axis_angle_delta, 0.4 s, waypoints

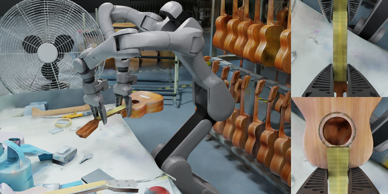R 228 -161 120, 1 0 -100, -51 86 0, 66. L 377 -71 135, -22 -13 -97, -51 86 0, 43. Base. Camera 733 1521 853, -33 -88 -34, -94 35 0

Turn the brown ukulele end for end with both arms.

right position: 0.2 0.7 -0.1; rotation: -0.01 0.03 -1.00 16.7; gripper: 2.5
left position: 2.6 -3.6 -0.1; rotation: 0.00 -0.03 -1.00 14.8; gripper: 8.2
base: 0.0 0.0 0.0
